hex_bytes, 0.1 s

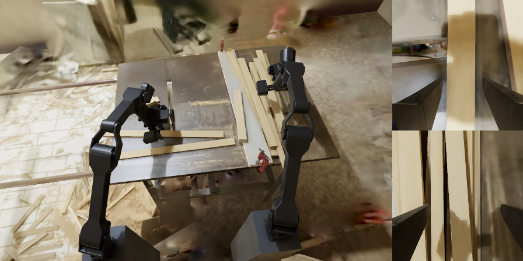R 335 808 729, 8 90 43, 99 -12 6, 86. L -174 884 561, 36 93 -9, -1 -9 -100, 48. Camera 900, -2 84 54, 100 2 0

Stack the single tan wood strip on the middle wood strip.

8028048018008008000007FC7F97FF80A7F5802C12
